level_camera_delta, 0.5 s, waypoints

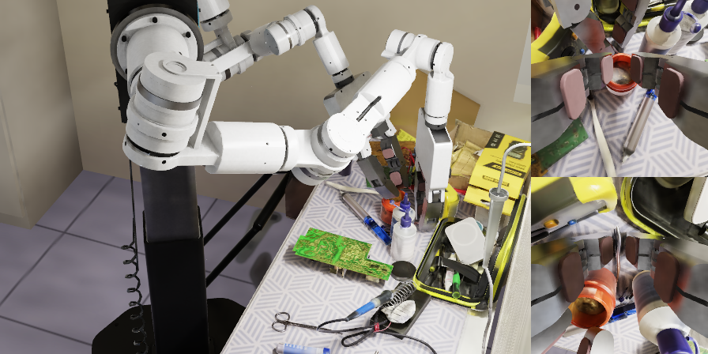R 379 1298 1568, 3 100 1, 4 1 -100, 28. L 311 1229 1603, 45 82 -35, -61 0 -79, 35. Base. Camera 1310, 0 60 80, 100 0 0

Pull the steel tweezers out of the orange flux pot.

R494499502500499506500 L500500500500500500499 B500500500
